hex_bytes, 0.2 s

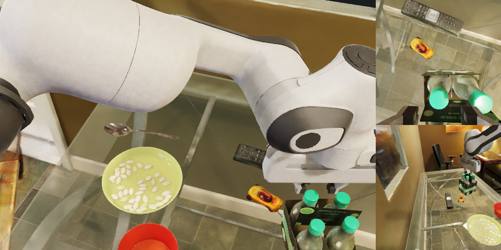R 227 604 401, 0 100 -1, 100 0 -1, 43. Camera 801, 0 74 67, 100 0 0

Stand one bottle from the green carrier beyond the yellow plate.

80A7FB87580080080072E
